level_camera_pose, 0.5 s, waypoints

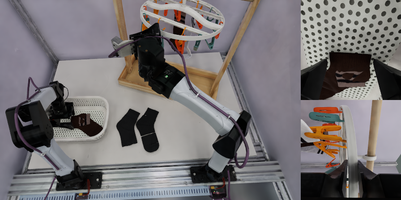R 7 405 544, -8 -5 100, -4 -100 -5, 17. L -440 864 406, -22 97 -12, -18 8 98, 85. Camera 888, -2 85 52, 100 2 0
R502601386492495600496400495017 L390716351478597488482508598085

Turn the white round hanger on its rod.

R494606393512496599497400497015 L390716351477597495481500598086
